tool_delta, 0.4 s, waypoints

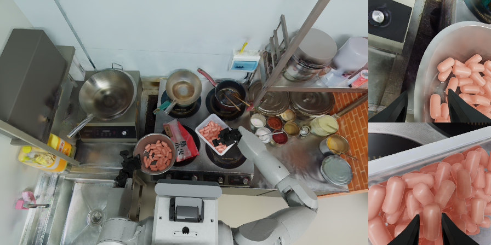R 251 1324 458, -32 93 15, -41 -28 87, 24. L -269 1315 343, 13 61 78, 93 -34 12, 44. Camera 1408, 2 92 40, 100 -2 0

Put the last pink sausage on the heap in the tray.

R500501494500500500501 L504498499501502499501
